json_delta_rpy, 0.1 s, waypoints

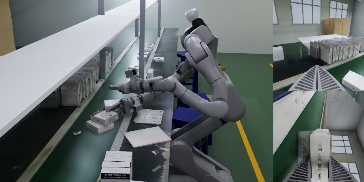R 492 19 53, 66 74 -12, 7 11 99, 43. L 464 83 256, 84 -49 -24, -50 -86 0, 0. Base. Camera 126 1742 848, 10 -93 -34, -99 -11 0

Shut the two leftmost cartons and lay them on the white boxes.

{"right": {"position": {"x": 3.0, "y": -2.3, "z": -6.7}, "rotation": {"roll": 0.1, "pitch": 0.0, "yaw": 0.0}, "grip": 0.56}, "left": {"position": {"x": 0.0, "y": 0.0, "z": -0.1}, "rotation": {"roll": 0.1, "pitch": -0.6, "yaw": 0.5}}, "base": {"forward": -0.5, "left": -0.1, "turn_left": 0.0}}
